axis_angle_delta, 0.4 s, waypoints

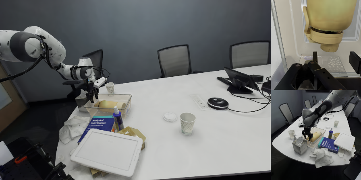R 675 267 105, -1 5 -100, -95 -31 -1, 61. Camera 141 -562 628, 71 54 -46, 56 -82 -11

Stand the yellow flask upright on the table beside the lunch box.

position: -0.1 0.3 -5.4; rotation: -0.35 0.64 0.68 0.8; gripper: 6.2
